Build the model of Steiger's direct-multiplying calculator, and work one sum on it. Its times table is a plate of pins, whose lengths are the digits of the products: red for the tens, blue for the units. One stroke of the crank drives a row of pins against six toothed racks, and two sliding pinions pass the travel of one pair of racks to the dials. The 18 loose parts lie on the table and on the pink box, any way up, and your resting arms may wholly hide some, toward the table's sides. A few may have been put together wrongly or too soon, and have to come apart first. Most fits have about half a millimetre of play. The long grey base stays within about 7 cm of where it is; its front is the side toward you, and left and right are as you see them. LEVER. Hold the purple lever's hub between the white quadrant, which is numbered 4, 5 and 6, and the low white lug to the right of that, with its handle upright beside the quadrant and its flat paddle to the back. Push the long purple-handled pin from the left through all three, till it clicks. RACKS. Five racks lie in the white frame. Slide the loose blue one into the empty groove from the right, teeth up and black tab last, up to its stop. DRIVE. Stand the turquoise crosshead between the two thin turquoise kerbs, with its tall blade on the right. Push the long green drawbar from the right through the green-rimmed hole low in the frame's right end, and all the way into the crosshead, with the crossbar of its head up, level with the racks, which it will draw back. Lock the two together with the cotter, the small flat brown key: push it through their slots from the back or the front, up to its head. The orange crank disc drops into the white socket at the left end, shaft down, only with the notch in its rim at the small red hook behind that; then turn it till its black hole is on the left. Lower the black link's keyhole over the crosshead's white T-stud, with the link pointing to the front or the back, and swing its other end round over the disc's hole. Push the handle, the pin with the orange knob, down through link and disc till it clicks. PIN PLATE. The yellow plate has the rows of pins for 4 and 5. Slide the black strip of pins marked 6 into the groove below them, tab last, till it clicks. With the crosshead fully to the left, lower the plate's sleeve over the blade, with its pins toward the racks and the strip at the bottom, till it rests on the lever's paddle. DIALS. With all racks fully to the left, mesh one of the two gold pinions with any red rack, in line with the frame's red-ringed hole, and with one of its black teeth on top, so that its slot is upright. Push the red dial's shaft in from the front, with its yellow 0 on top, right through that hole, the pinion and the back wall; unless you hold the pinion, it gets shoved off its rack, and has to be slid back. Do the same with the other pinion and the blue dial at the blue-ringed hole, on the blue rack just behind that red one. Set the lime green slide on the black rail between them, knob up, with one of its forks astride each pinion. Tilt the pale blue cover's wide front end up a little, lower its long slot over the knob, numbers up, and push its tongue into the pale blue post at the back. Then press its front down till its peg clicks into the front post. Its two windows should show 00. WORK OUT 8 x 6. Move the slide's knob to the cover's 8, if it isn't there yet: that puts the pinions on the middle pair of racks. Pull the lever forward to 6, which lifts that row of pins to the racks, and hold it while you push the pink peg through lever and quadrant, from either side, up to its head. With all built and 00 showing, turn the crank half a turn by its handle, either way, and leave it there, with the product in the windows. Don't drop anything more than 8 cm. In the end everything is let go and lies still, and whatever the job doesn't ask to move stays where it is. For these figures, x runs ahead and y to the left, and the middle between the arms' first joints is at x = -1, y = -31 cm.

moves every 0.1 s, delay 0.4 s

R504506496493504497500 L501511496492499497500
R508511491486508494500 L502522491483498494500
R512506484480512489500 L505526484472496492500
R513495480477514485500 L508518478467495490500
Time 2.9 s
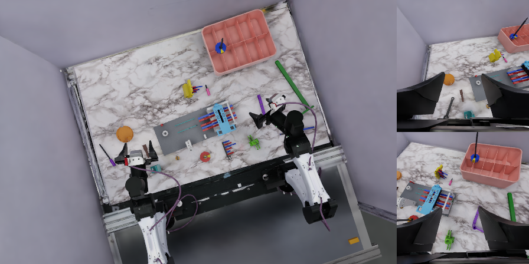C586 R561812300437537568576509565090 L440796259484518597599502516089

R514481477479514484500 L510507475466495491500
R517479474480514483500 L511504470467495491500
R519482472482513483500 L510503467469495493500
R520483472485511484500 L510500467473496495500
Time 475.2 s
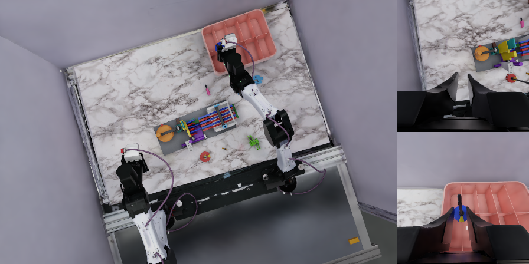C586 R524831373468526591594500534020 L438811248487564576599500517022

R500499500501500501495
R500493500
R500488499
R500479499
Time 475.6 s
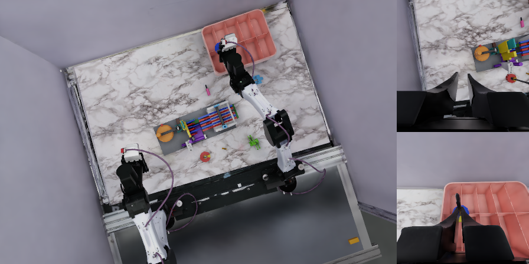C586 R524831373468526591594500534006 L438811248487564576599500517022

R501469499
R500465499
R501462499
R501466498
R502471497
R502472497
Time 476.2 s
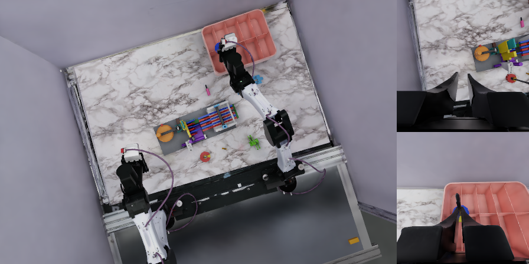C586 R523830374468527591594500534006 L438811248487564576599500517022

R502471497
R501470497503500501495
R501470498503500502495
R500475499503500502495
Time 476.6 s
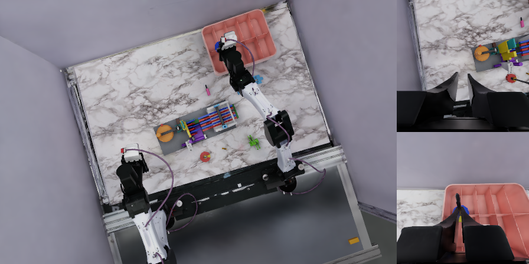C586 R523829374468528590594499534006 L438811248487564576599500517022

R500486500
hold
R500511500
R500513499
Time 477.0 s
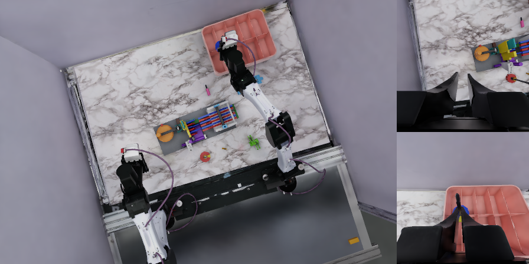C586 R524823373467526591594500534006 L438811248487564576599500517022

R500512500
R500511500
R499511500
R500511500
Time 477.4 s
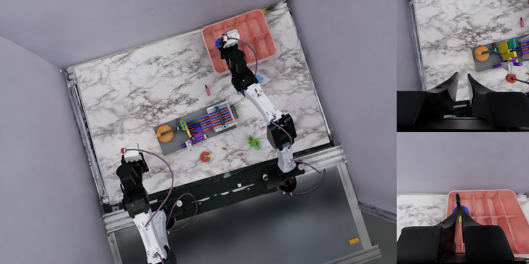C586 R524818373467524591594500534006 L438811248487564576599500517022

R500510500
R500510500
R500510500
R502511500496499498495 L499496509502500504500
R504512501493498497495 L497493518504500508500
R505508497484494498495 L500489536506501512530
R505498494478492501495 L504485551508502516530
R495487472468488507495 L515481565511503518540
R486486449459485511495 L524475573515503520531
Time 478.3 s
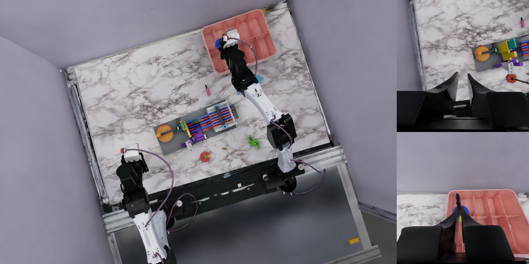C586 R524819373467525591594500534006 L438811248487564575599501517022

R478493426453484513495 L537472573518503519525
R475501412449484514495 L545472569520503517509
R479512407448487513495 L552474561520502515500
R482514407449489512495 L557475554520501513500
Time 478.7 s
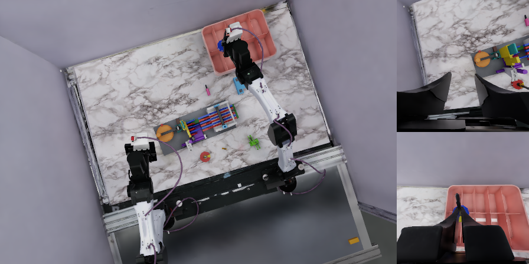C586 R526816372459543581591511540006 L445812263485562577599514507072

R485514414453492511495 L563477545520501511500
R487507420457494510495 L567478538520501509500
R489501428463496509495 L568481528520500506500
R492497433466497508495 L568482521519500505500
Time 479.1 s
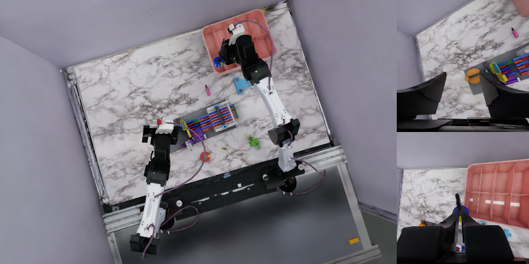C586 R522813355445562556583537542006 L461812279485553583596527500081

R495495438470497507495 L564484513518500503500
R496488443474498507495 L561485507516499502500
R497481451480498507495 L554487502515499501500
R497477457483498506495 L549487499513499500500
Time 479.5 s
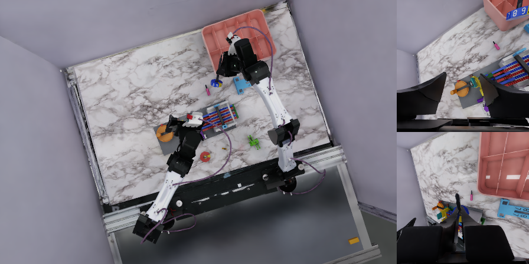C586 R520819336438574527579556526006 L484813288487542590593536496081

R497477465488498505495 L542489497512499499500
R498480471491498504495 L538490497510499499500
R498482475494498503495 L530492502509499499500
R498482479495498503495 L524493508507499499500
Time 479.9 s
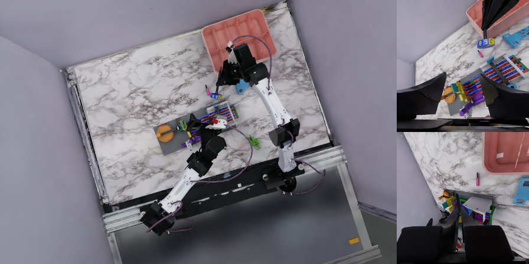C586 R520823325436576509577563511006 L505814289491533594591541495081

R497482481497498503495 L512494512506498499500
R497482482497498502495 L503493514505497499500
R498482482498498502495 L500492511504498499500
R498483485498498502495 L499490508504498499500
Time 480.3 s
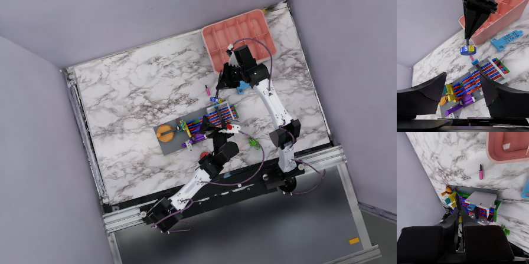C586 R520822321435576504576565506006 L517815287494527596591542494081

R498487489 L500490506504498499500
R499495495 L500490506504498499500
R500502500 L499491506503498499500
R500504502 L499491506503498500500
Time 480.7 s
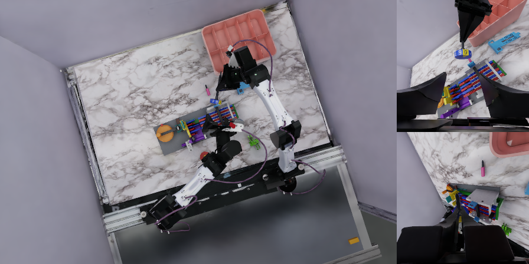C586 R519820319434575502575566506006 L520817289494526596591542494081

R499503503 L499492505503498500500
R499503503 L498495503
R499503503 L498498502
R499503503 L498500501
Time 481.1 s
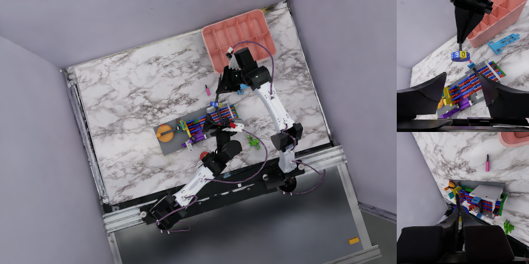C586 R519817316433574500574567506006 L520816290494525597591541495081

R499503503
R499503503
R499503503
R499503503
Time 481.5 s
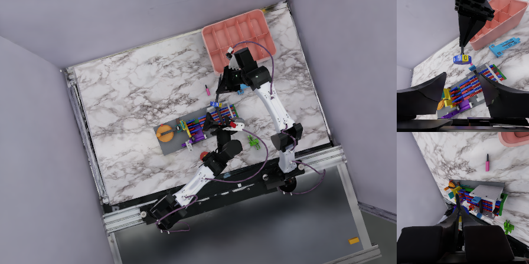C586 R519817316433574500574567506006 L520814291492523597591542497081

R499503503 L500501503
R500503503 L499502507
R500502502 L499503514
L500504519
L502504521
L504504520
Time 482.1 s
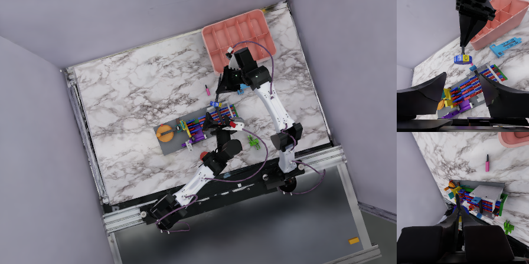C586 R519817316433574500574567506006 L519814292492523597591542498081

L504503517
L504502514
L504501511499503499500
L504501508
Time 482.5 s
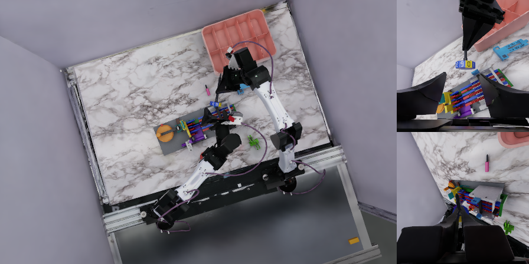C586 R519817316433574500574567506006 L518816298489523597591542500081

L505501505
L504502502
L504503500
L504502500
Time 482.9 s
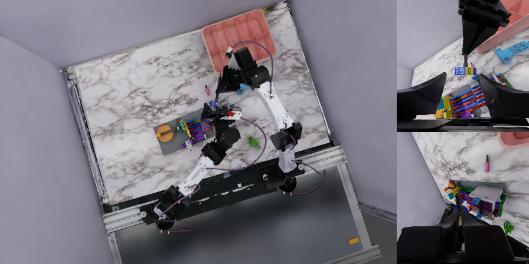C586 R519817316433574500574567506006 L517816302489523597591542500081

L504502500
L504502500
L503502500
L502502500
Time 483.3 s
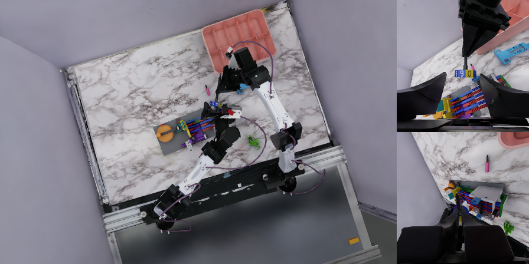C586 R519817316433574500574567506006 L517816302490523597591542500081

L501502499
hold
hold
hold
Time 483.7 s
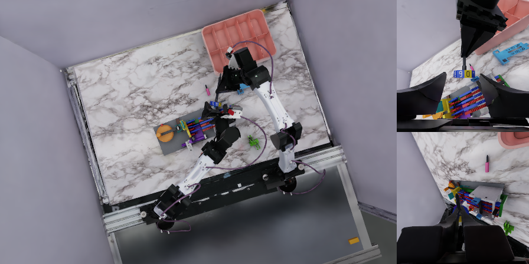C586 R519817316433574500574567506006 L518816302492523597591541498081

hold
hold
hold
hold
hold
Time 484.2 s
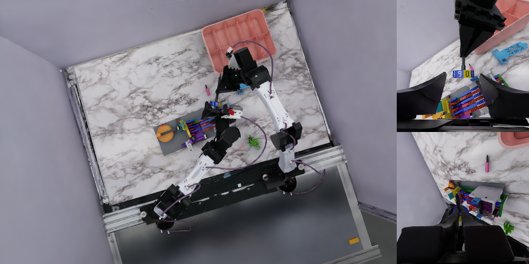C586 R519817316433574500574567506006 L518816302492524597591541497081

L500500500500499500460
L500500500501499500460
L500500500501499500460
L499499500501499500460
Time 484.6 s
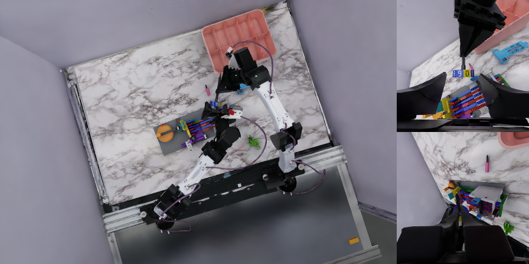C586 R519817316433574500574567506006 L518817302492524597591542497081

L499499500501499500460
L499499500501499500460
hold
hold
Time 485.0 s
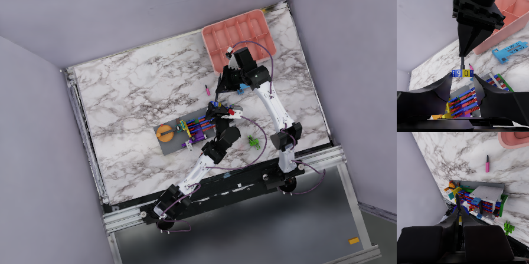C586 R519817316433574500574567505006 L519817302492524597591541497049

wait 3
R500501500500500500514
R500501500500500500514
R500501500500500500513
hold
R503497500 L503501500
R507493500 L503501500
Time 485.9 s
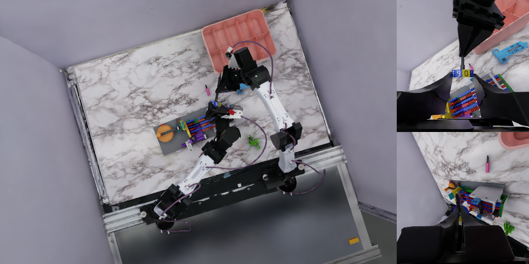C586 R519817317433574501574567506012 L518817302491524597591542498049

R514484499 L502501500
R520477498 L502501500
R521475497 L502502500
R520479495 L502502499
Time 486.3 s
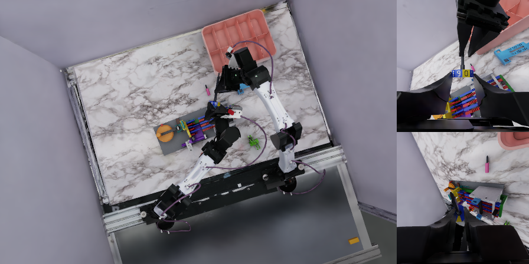C586 R519817317433574501574567506019 L518816302490523597591542500049

R512487492496499500500 L502502499
R506494491496499500500 L501502499
R501496491496498501500
R499499493496498501500
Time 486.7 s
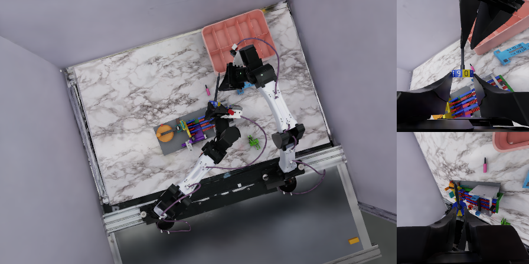C586 R524811319433574504574567507019 L518816303491523597591542499049

R499498494497499501500
R498498495497499501500
R498500495497499501500
R498500496497499501500
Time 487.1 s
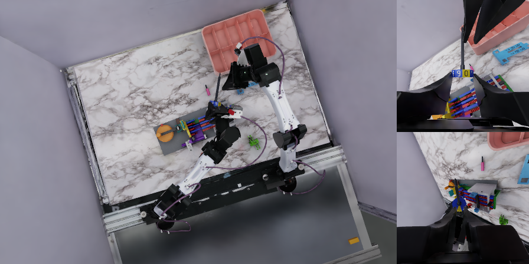C586 R526809318434575503575566506019 L518816303491523597591541498049

R498501498
R498501499
R498503500
R499504501
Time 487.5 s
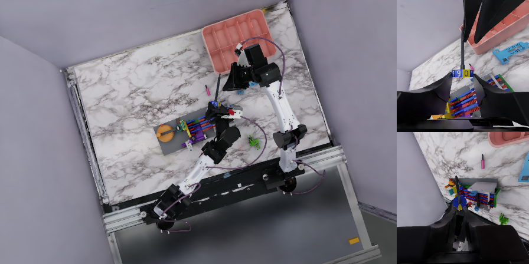C586 R527809317434575502575566506019 L518817302491523597591542498049

R499504501
R499503501
hold
hold
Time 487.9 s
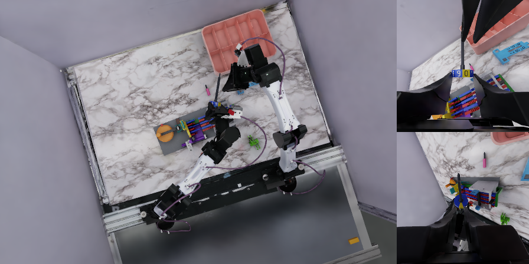C586 R526808316433574501574567506019 L518817302491523597591542498049

hold
hold
L494499501498500500490
L488499502497500501490
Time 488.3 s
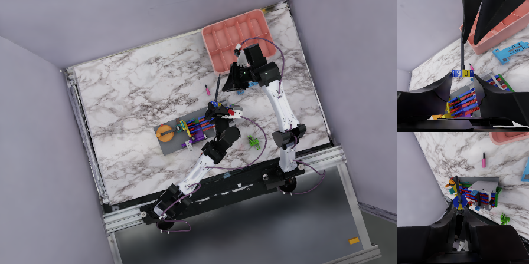C586 R526809317433574500574567505019 L518817302491523597591542498049

L474497503494500501490
R501500500502499500500 L459494503493500500490
R498498494506494499500 L447489500492499499490
R496496488510490499500 L442483497492499498490
R494490477517481498525 L448481494493499497490
R494484468524475497525 L454485492493499497490
R496475458532468497534 L461492489493500497490
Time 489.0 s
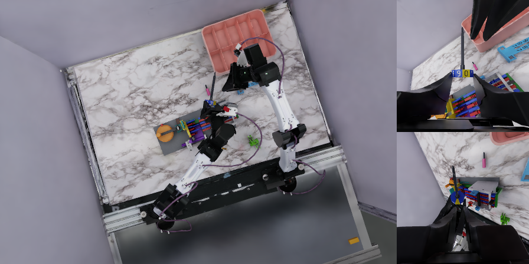C586 R526809317433574500574567506019 L511818304490528596590543497049

R499469450537464497517 L466497488493500497490
R502467448539462497512 L471499488494500497490
R505470450540461497500 L476497490495499497490
R509476453539461496500 L483495491496499497490
